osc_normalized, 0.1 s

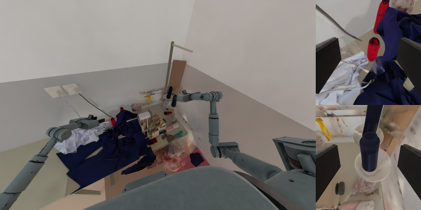R 644 -407 395, 79 3 -62, 8 -100 5, 72. L 701 300 229, 67 -39 -63, -50 -87 1, 70. Base. Head -17 45. Camera 115 -16 880, 68 -25 -69, -29 -96 6

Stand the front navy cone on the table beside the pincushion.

[0.000, 0.000, 0.000, 0.000, 0.000, 0.000, -0.62, 0.000, 0.000, 0.000, 0.000, 0.000, 0.000, -0.56, 0.000, 0.000, 0.000, 0.000, 0.000]
